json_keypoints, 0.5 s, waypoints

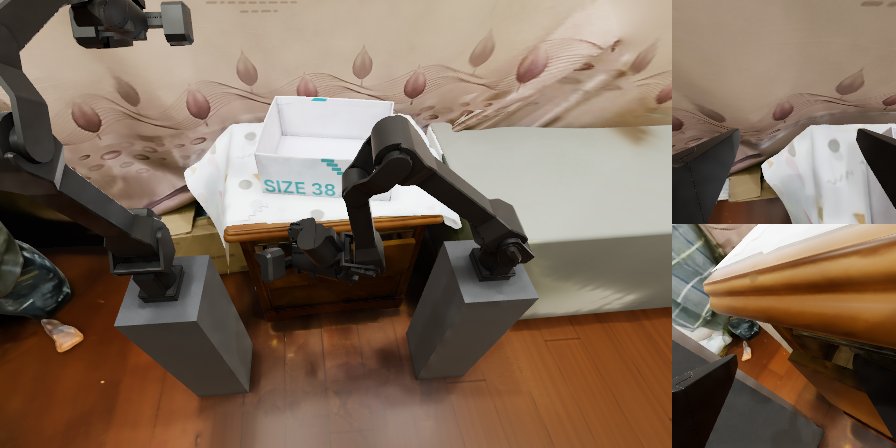R 111 122 184, 51 77 -39, 58 -64 -50, 86. L 359 311 538, 77 0 -64, 1 -100 1, 86. Camera -339 19 810, 64 -5 -77, -7 -100 1
{"right": {"points": [49.6, 29.5, 230.5, 80.2, 155.4, 210.8, 141.6, 87.7, 157.4]}, "left": {"points": [266.9, 311.3, 614.7, 359.4, 258.3, 538.2, 358.6, 364.3, 537.3]}}

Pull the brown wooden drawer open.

{"right": {"points": [38.6, 32.7, 232.4, 67.2, 157.7, 204.7, 126.8, 87.6, 152.4]}, "left": {"points": [266.9, 311.2, 614.7, 359.4, 258.1, 538.3, 358.7, 364.1, 537.3]}}
